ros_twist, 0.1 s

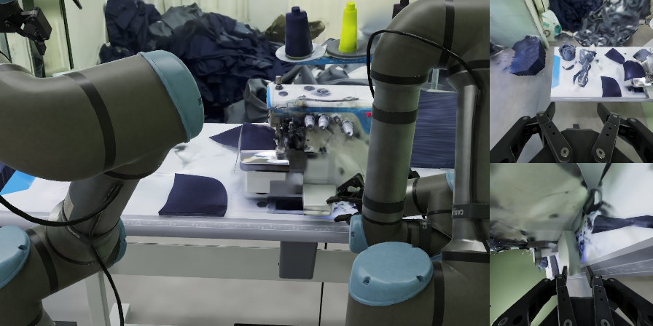R 420 -269 39, 49 72 -50, -28 -42 -87, 42. L 375 367 410, 48 -2 -88, -1 -100 1, 87. Camera -727 -128 801, 87 5 -49, 6 -100 0

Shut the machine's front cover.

right_twist: {linear: {x: 0.008, y: 0.007, z: 0.000}, angular: {x: 0.00, y: 0.00, z: 0.00}}
right_gripper: {position: 0.042}
left_twist: {linear: {x: 0.000, y: 0.000, z: 0.000}, angular: {x: 0.00, y: 0.00, z: 0.00}}
left_gripper: {position: 0.087}
